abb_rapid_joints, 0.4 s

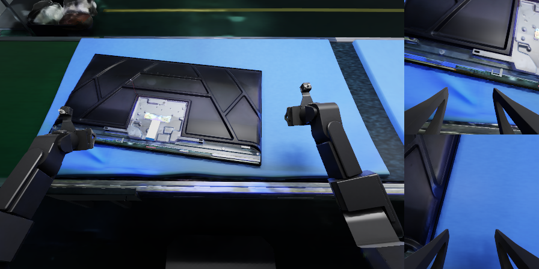R joints -35 21 22 -81 -27 -12 78, 568 -242 169, 49 5 -87, 9 -100 0, 58. L joints 23 -65 -31 81 69 8 -45, 474 519 171, 58 4 -81, 7 -100 0, 59. Camera 141 98 806, 48 1 -88, 1 -100 0
T_ROB_R: MoveAbsJ [-34.7,21.0,21.9,-81.1,-26.8,-11.6,77.9], vmax, fine, tool0;
T_ROB_R: g_MoveTo 58.4;
T_ROB_L: MoveAbsJ [23.3,-64.8,-31.3,80.6,69.2,7.9,-45.3], vmax, fine, tool0;
T_ROB_L: g_MoveTo 58.9;

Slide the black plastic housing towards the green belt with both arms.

T_ROB_R: MoveAbsJ [-34.7,21.0,21.9,-81.2,-26.8,-11.6,77.9], vmax, fine, tool0;
T_ROB_R: g_MoveTo 59.8;
T_ROB_L: MoveAbsJ [23.5,-64.7,-31.1,80.8,69.5,8.0,-45.3], vmax, fine, tool0;
T_ROB_L: g_MoveTo 60.4;
